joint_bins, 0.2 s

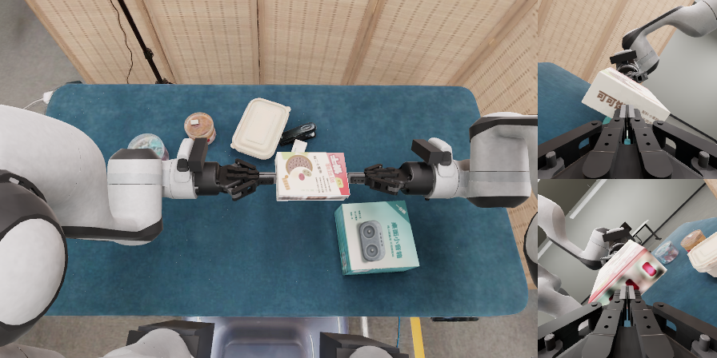R joints -17 22 -6 -132 66 79 -157, 423 -169 203, -6 100 -3, 71 2 -70, 1. L joints 9 13 -5 -148 -90 92 85, 404 28 210, 9 -100 -1, -86 -8 51, 1. Camera 148 10 847, 37 2 -93, 8 -100 1

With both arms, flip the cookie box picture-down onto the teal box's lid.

130 128 126 128 128 128 190 0 128 128 128 128 127 128 65 0
